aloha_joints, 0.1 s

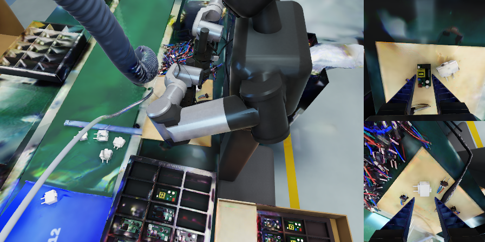R joints -50 -79 71 -143 -54 69 125, 206 -205 70, 3 3 -100, -74 68 0, 53. L joints -73 24 -82 -104 66 93 -106, 230 38 30, -3 24 -97, 99 12 0, 44. Camera 141 579 916, 10 -53 -84, -98 -19 0
[-1.269, 0.424, -1.428, -1.813, 1.154, 1.620, -1.847, 0.43, -0.868, -1.382, 1.247, -2.495, -0.946, 1.197, 2.180, 0.52]

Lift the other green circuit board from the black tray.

[-1.302, 0.456, -1.399, -1.872, 1.197, 1.652, -1.863, 0.43, -0.873, -1.384, 1.244, -2.498, -0.952, 1.198, 2.178, 0.52]
